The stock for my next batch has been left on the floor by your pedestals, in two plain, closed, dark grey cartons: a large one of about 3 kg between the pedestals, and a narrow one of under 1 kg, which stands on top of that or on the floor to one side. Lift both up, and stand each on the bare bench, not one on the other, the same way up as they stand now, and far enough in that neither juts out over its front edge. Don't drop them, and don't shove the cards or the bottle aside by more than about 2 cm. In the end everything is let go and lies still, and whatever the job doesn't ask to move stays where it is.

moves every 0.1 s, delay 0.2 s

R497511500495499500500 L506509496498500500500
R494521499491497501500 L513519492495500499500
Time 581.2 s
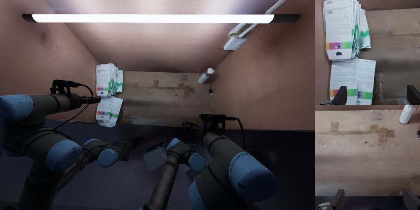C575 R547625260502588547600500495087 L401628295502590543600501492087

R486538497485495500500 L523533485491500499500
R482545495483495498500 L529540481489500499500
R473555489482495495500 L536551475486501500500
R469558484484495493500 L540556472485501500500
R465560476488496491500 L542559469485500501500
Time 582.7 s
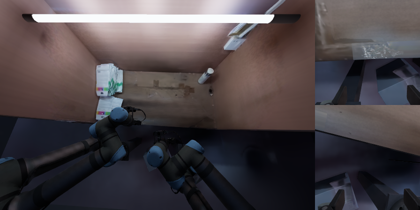C575 R510695222528594519594469517087 L451697252495599486600504493087

R482551449506494496500 L537550451492499506500
R485551449507494497500 L535549450493499506500
R486551449506494498500 L534549449494498506500
R489551449506495499500 L532549449495498506500
R490552449506495500500 L531550448496497506500
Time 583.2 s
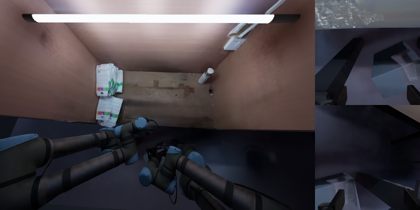C575 R503719199530590531590462522087 L468720230486596474599513494087

R494554448507494502500 L529553449496497505500
R496555448507494503500 L526555450496495505500
R499557448506494505500 L521558455496493504500
R500558449506494506500 L518560459496491504500
R502559450505494507500 L512563466495489503500
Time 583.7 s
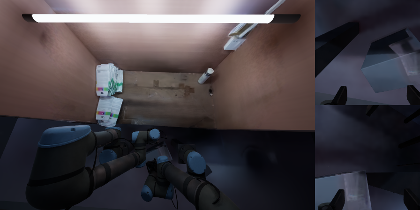C575 R500744175523588543589464527087 L480745208482593467598520501087

R503560451505494508500 L509564470494488503500
R504560454504495509500 L504562476494487501500
R505559455503495510500 L503560478494486501500
R506558457502495511500 L499558481493486500500
R507559458502494512500 L498558482493486499500
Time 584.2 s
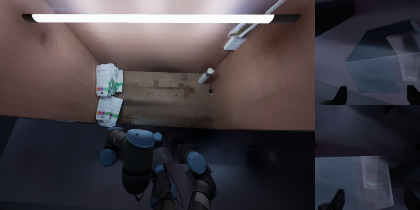C575 R502771153506587550591475533087 L484773195487589455595523519087

R508558461501495512500 L495555485493486498500
R509557462500495512500 L493553486493486497500
R508550468499496511500 L493545489493487497500
R507544472499496510500 L493539491494489497500
R505532480499498507500 L495528494495492497500
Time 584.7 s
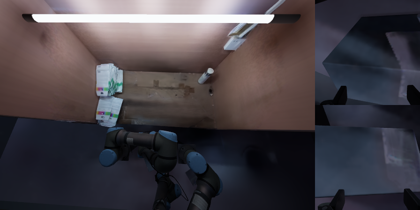C575 R505796136486586550591492540087 L481796189502583444590522536087

R505525484498498506500 L495522495496494497500
R503513493499499503500 L497511497498497499500
R502506497 L499505499
hold
hold
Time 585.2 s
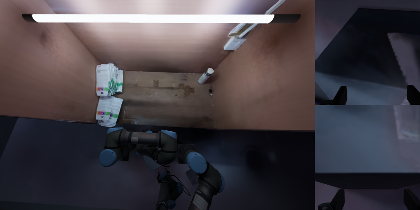C575 R507804131479585548590498543087 L480803187508581441588522542087

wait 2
R500510504499500500500 L502509503500499499500
R501520508498500499500 L503517506
R502537509495500497500 L502532504499499498500
R501546505493500496500 L501539499
R501552503492500495500 L501543495499500498500
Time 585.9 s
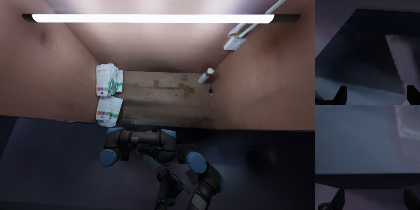C575 R507810133480587546591498542087 L481809189509580441588521542087

R500551503492500495500 L502540494499500498500
R500546503491500495500 L502534493498500497500
R500542504490500495500 L502528492497499497500
R502531500494499497500 L505515487498499497500
R503523497 L507506483499499497500
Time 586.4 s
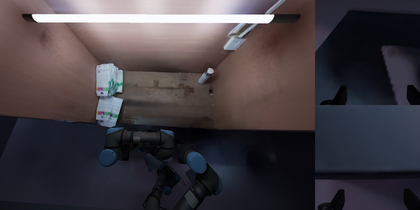C575 R506834134487594532591498542087 L482827186513578439589518542087

R505511491503499501500 L509494478500499497500
R507506489506500502500 L510490476500498496500
R509503483509500504500 L512486472500498497500
R509504480509500505500 L512486471500499497500
R510505477510500505500 L514485468499499498500
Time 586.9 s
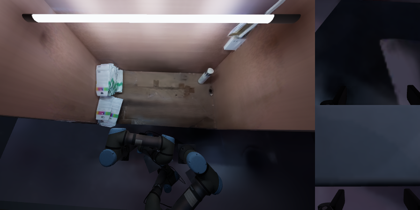C575 R509839130486592537590497543087 L487824176519577439589513544087

R510505477510500505500 L516485466499499497500
R511506474511500505500 L518486462499499497500
R512508474512500506500 L519487461499499496500
R512510473512500506500 L520489459499500496500
R512512474512500506500 L520490459500500495500
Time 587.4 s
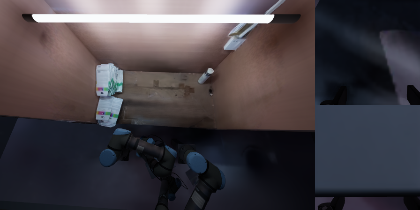C575 R514841119478583552591497542087 L494818161523576439588510545087

R513514476512500505500 L520493459500501495500
R513514476512500506500 L519495460500501494500
R512516477512500506500 L516502465499502494500
R512517478512500506500 L513508470499502494500
R512519478512500505500 L508519482498504493500
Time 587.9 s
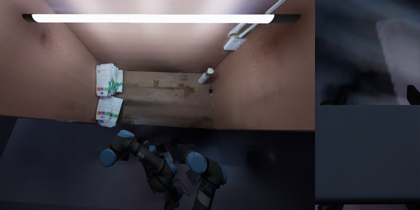C575 R519847107471569566591498542087 L503815143528573438590503544087

R512519478512500505500 L504526491498505492500
R509517483511500505500 L495542510497506491500
R508515487509500504500 L488553524496506491500
R505511493506500503500 L481562538496507492500
R504508495504500502500 L479561541495507492500
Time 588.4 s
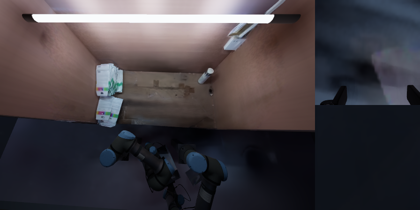C575 R524855097466554577591498542087 L504830141533567433592493537087

R502504500 L477560545495506494500
R501503501 L476559547495505494500
R501501502 L476558547496502497500
R501501502 L477559546496500499500
R501501503 L480553539498494506500
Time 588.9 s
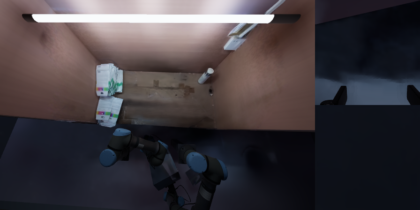C575 R525857095465551578591499542087 L494857162533558425594485530087

R501501503 L483547533499490511500
R500501502 L487536523500489513500
L491529518500491510500
L495515509500496506500
L497506504500498502500
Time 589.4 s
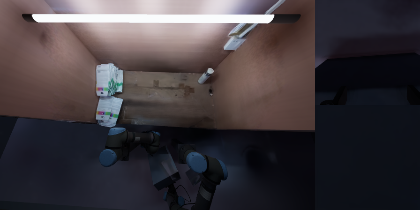C575 R525857096465551579591499542087 L488877175534561428591498542087

hold
hold
hold
hold
hold
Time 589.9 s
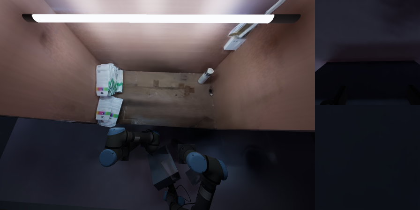C575 R525857096465551579591498542087 L487878176534561429590499543087

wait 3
L503506494
L506513488501500501500
L508517483
L508517482
L507514483498500500500
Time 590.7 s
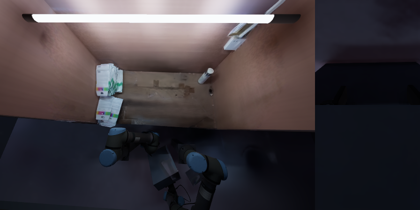C575 R525857096465551579591498542087 L489882173534562429590500543087

L506511485497500499500
L505505488
L504500489
R500499500 L504495492499500499500
R499497499500501500500 L505492494
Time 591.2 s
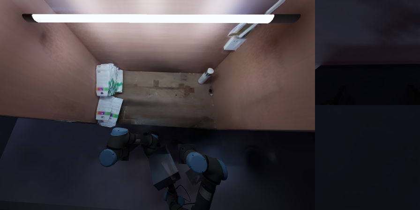C575 R525857096465551579591498542087 L491886166534560428590500543087

R497494497500502500500 L504492496499502499500
R496490495499503500500 L503492497499503500500
R495488493499503500500 L505491496498504499500
R495488493499503500500 L506490496498503499500
R494487493499503500500 L506489496498503499500
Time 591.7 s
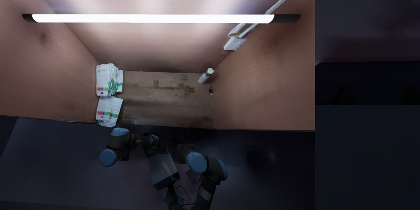C575 R524855095467551579592498539087 L492883164533559426591501541087

R493486492499504500500 L506488496498504499500
R492482491499505500500 L508486495498505498500
R491480490499506500500 L508484494497506498500
R489475489499506500500 L509480493497507498500
R487473489499507500500 L509479493496507498500
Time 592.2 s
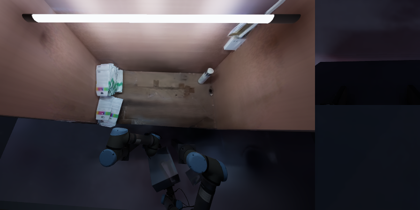C575 R520848093472552581594498533087 L494879163528556422594500535087

R487471489498507500500 L510477492496508498500
R487470490498508501500 L510477492496508498500
R487470491498507501500 L510476492496508499500
R486470492499508500500 L510477492496507499500
R487470493499507500500 L510476493496507499500
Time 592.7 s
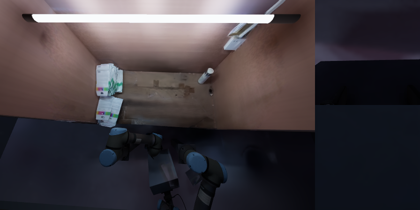C575 R515836088481554582597499522087 L497870160520552417597500523087

R487470493499508500500 L510476493496508498500
R488470494499507501500 L509476494496508499500
R487470495499507500500 L508477494496507499500
R489473496499506500500 L506479495497506499500
R490476496499505500500 L506481495498505499500
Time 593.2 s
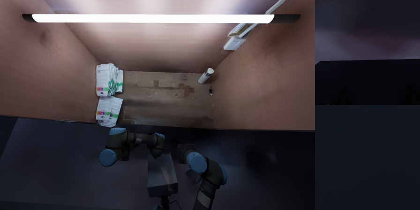C575 R509823086491555583599500512087 L500861157510547412599501512087

R493480497499504501500 L505484496498504499500
R494483498500503501500 L505485497498503499500
R495487498 L504489498498503499500
R497490498500502500500 L503490498
R498494498 L503493498
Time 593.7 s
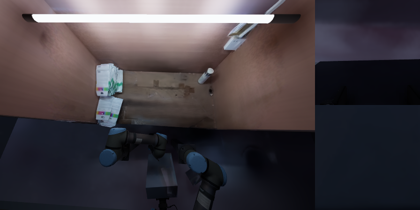C575 R505815085495555583600500506087 L501855156505545411600500506087

R500496499 L502495498
R500498499 L503497498
R500498499 L503497499
L502497499
L501497499
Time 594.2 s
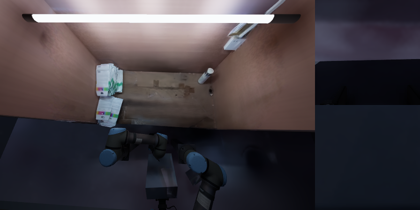C575 R505814085496555583600500505087 L501854156505545411600500505087

L502496499
L502496499
L502496499
L502497499
L502497499
L502497499
L502497499
R499496499 L502495499
R498494499 L502494498499501500500
R497491499500502500500 L503492498498502500500
R496489498 L504490497498503499500
R495485498499503500500 L504487497498503499500
R494483498499503500500 L504485497498503499500
R493480499499504500500 L504483497498504500500
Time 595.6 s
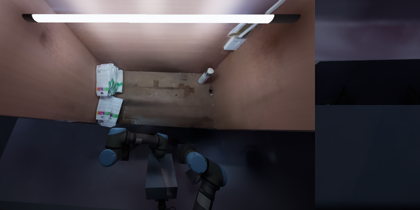C575 R503811085498556583600500502087 L502851155502544410600500502087

R492478498500504501500 L504481497497504500500
R492475498499505501500 L504479496497505500500
R491474498499505501500 L504479496497505499500
R491475499499505500500 L504478496498505499500
R491476500500504500500 L504478496498504499500
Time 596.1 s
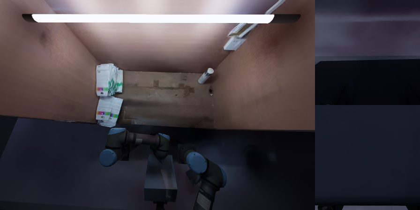C575 R500801084503557582600500496087 L503844154496541409600501495087

R492476500499504500500 L504478496498504500500
R491475501499504501500 L504478496497504500500
R491475501499505501500 L503477496497505500500
R491475501500505501500 L503476497497504500500
R492475501499504500500 L503476497498504499500
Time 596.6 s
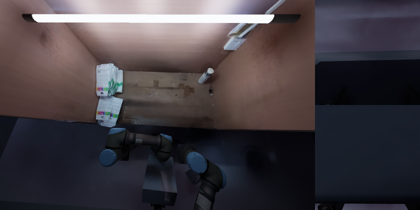C575 R496792085508557581599501490087 L503837153490540409599501490087

R493476501499504500500 L503476497498504499500
R492475501499504500500 L503476498498504499500
R492476501500504500500 L503475498498504500500
R492475502500504500500 L502475498498504500500
R492476502499504500500 L502475498498504500500
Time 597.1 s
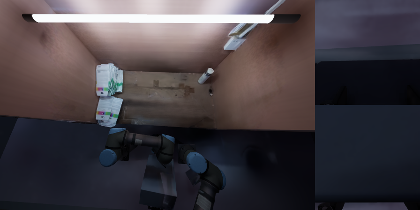C575 R492781085513558580599501484087 L503828153484538409599501483087

R492475502499503501500 L502475499498503499500
R493475502499503501500 L502474499499503500500
R493475503500503501500 L502474500499503500500
R492476503499504500500 L502474500499503500500
R492476504499504500500 L501475500498503499500
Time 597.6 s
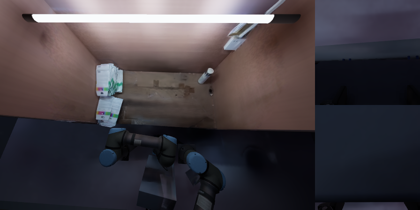C575 R488770087517559579598502478087 L503817153478537410597501477087

R492476504499503500500 L501474500499503499500
R493475504500503500500 L501474501499503499500
R493476504 L501474501
R493476505499503500500 L500474501499502500500
R493476505499503501500 L500474501499502500500
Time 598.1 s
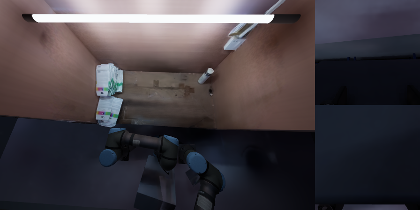C575 R484761088520560578597501474087 L503808154475537411596500473087

R493475505499503501500 L501473502499503500500
R493476505 L500473502
R493476506499502500500 L500474502499502499500
R493476506499503500500 L499474502499502500500
R493476506 L500474503
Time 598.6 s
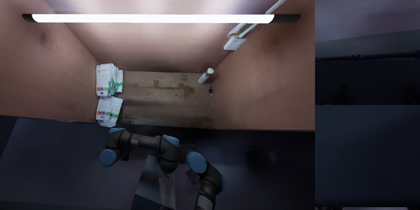C575 R480750090522562576595502470087 L501797155471537412595501469087

R494476506500502500500 L500473503499502500500
R493476506499502500500 L499474503
R493475507 L500474503499502499500
R494475507499502500500 L499475504
R495475507 L499474504499502500500
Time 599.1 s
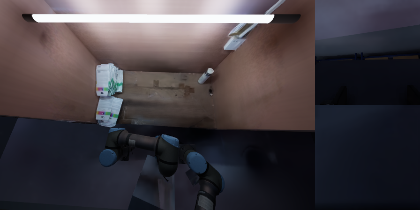C575 R477741093525562574594502467087 L501788157468536412594501466087

R495476507499501501500 L498474504
R495476507 L498474504
R495476507499501500500 L498474505500501499500
R495476508 L498474505
R495475508499501500500 L498474505
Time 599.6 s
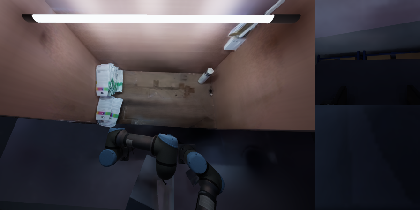C575 R475730096525564573594503465087 L499777159466536413593501464087

R495475507 L497474505499501500500
R496476508499501500500 L498475505
R496476508 L498474505
R496475508498501500500 L497475506
R497475508 L498475507
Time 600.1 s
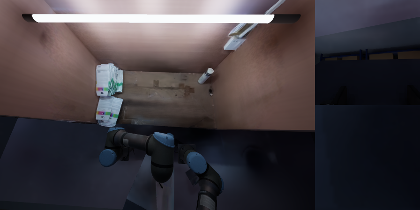C575 R472719099526565571593503463087 L498766162465536414593500462087

R496474507 L496474506
R497475508499500500500 L497475507
R497474508 L497475507
R497475508498499501500 L497476508
R498477508 L498479507
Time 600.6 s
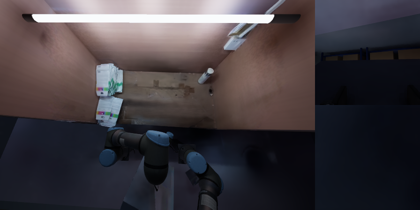C575 R470709103526567570593503463087 L496756166465536414593501462087

R498479507 L497481507
R499483505 L498484506
R499485504499499500500 L498486505499499500500
R500488503 L499490503
R500490502 L499492502
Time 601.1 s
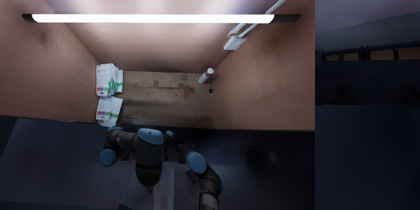C575 R469701105525568569593503464087 L494749169465536413593501463087

R500494501 L500495501
R500496501 L501497500
R500497500 L501498500
R500497500 L501498500
R500497500 L501498500
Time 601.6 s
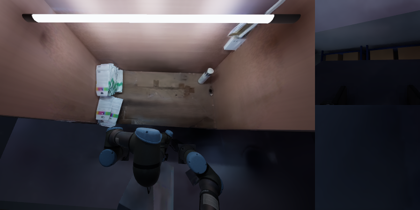C575 R469700106525568569593503464087 L494748169465535413593500463087

R500497500 L501498500
R500497500 L501498500
R500497500 L501498500
R500497500 L501498500
R500497500 L501498499
R500497500 L501498499
R500497500 L501498499
R500497500 L500498500
R500497500 L500498500
R500495500 L500496500
R500493501 L500494501
R500490502 L499491503
R499488504499499500500 L499490504499499500500
R499484505 L498487506
R499481506498498501500 L498484507499498500500
R500478508 L497480509
R500476509 L496479510499498500500
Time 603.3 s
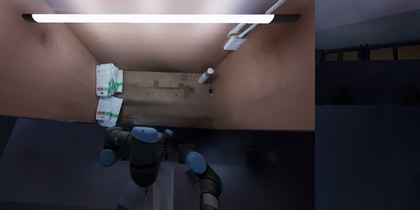C575 R468694108523569569594503465087 L493743172466535413593500464087

R500475511499498500500 L496478512499497500500
R501475511499497500500 L495478513499497500500
R502475512498497500500 L495478513499497500500
R502476512498497500500 L496478513499497500500
R503476513498497500500 L496479513499497500500
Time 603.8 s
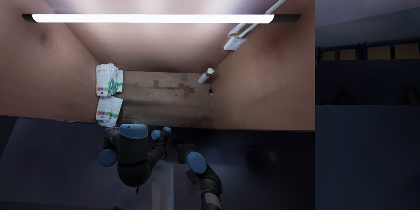C575 R468685112521570568595503468087 L491734177469534411594500467087

R504477514499496500500 L496479514499496500500
R504477514499496500500 L495479514499496500500
R505477515499496500500 L495479515499496500500
R505477515499496500500 L496480515499496500500
R506477516499496500500 L496481515499496500500
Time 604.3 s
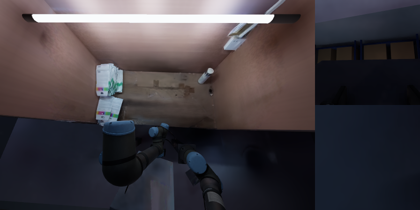C575 R470675118517571568596502473087 L489725183474533409596500472087

R507478516499496500500 L496481515499495500500
R507478516499496500500 L495481516498495500500
R508479517499495500500 L495481516498495500500
R507479517498495500500 L495482516498495500500
R508479518498495500500 L495482517499495500500
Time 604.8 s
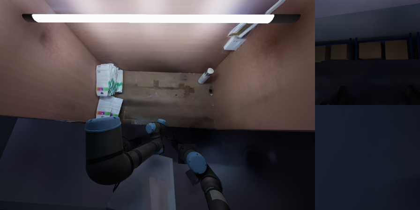C575 R473665126512573568598502480087 L487717191481531407598500480087

R508480518499495499500 L495482518499495500500
R508481519499495499500 L495482518499494500500
R508481519499494499500 L495483518499494500500
R509481520498494500500 L495484518498494500500
R509481521499494500500 L495484519498494500500
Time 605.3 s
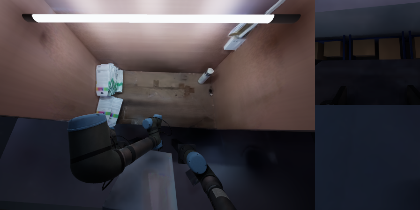C575 R476656134507574567599500488087 L484710199489529405599500488087

R508482522498494500500 L494485519498494500500
R508483522499494499500 L493485520499493500500
R508483523498494499500 L493486520499493500500
R509484524499494499500 L493486521499493500500
R508484525498494500500 L493487521499493500500
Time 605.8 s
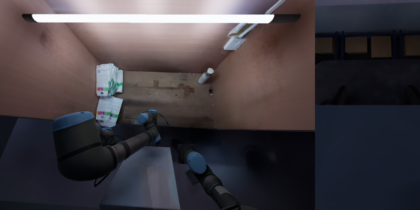C575 R479650143503575566600499497087 L481704208497527404600500497087

R508485525499493499500 L493487521498493500500
R508485525499493499500 L492487521499493500500
R508486525499493499500 L492487521499493500500
R508486526498493500500 L491488521499492500500
R507487527498493499500 L491489521498492499500
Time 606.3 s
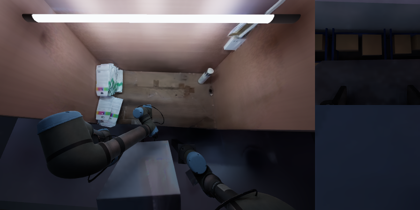C575 R483642155496577564600498508087 L477699218509526404600501509087

R507487527499492499500 L491489522499492499500
R507488527499492499500 L490489522499492500500
R507488528499492499500 L490489522499492500500
R507488529499492499500 L489489522499492500500
R506489529499492499500 L489489522500491500500
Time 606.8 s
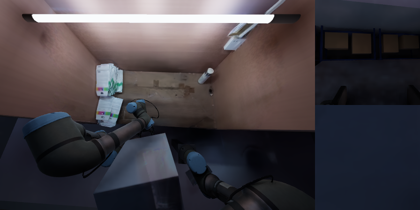C575 R486638166491578561598497519087 L473695227520524405598500521087

R506489529499492499500 L487489522500491500500
R505490529500492499500 L487490521499491500500
R505490528500491500500 L487489522499491500500
R505491528501491500500 L486489521500491500500
R504491528502492500500 L486489521500491500500
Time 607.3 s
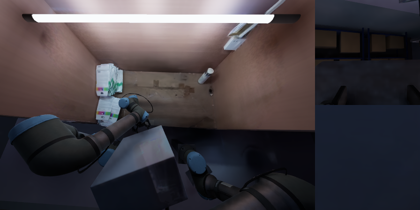C575 R489633179484579559595495532087 L468691238533524408594500534087

R503491527502492500500 L486490519500492500500
R503492526502492500500 L486490519500492500500
R502492525502492500500 L486490517500492500500
R502492523502493499500 L485490516501492500500
R501492522502493500500 L486491515500492500500
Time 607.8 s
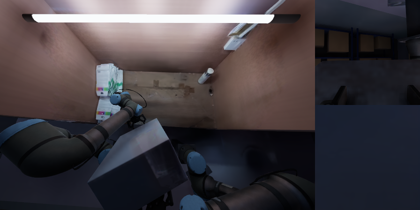C575 R490630192477578559589493544087 L461687248546524414588500547087

R501493521501493500500 L485492514500492500500
R500494520501493500500 L486493513500493500500
R500493518501494500500 L487493511500494500500
R499494515501495500500 L489494509501495500500
R499494513501496500500 L490495507500495500500
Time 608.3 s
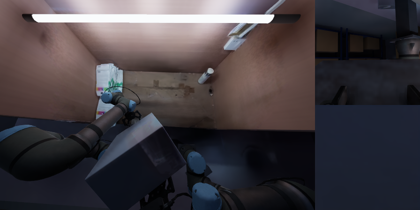C575 R491627201472577557584491553087 L455684254555525420583500556087

R499495510501496500500 L492496506500496500500
R500495508501497500500 L493496505500497500500
R500496505 L495497504500498500500
R499496504500498501500 L496498502500498500500
R499496503 L498498501
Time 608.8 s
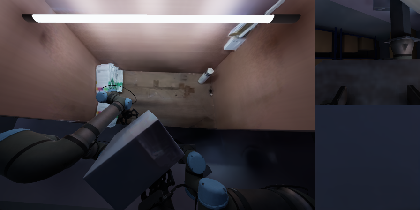C575 R491626205470577557582489557087 L451683256559525423580500561087

R499497501 L499498500
R499498500
R499498500
R500498500
R500498500
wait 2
R499498500
hold
R499498500
R499498500
R499498500
R499498501 L499498501
R499497502 L498498501500499500500
R499496504501498500500 L496497502500498500500
R499496506 L495497503500497500500
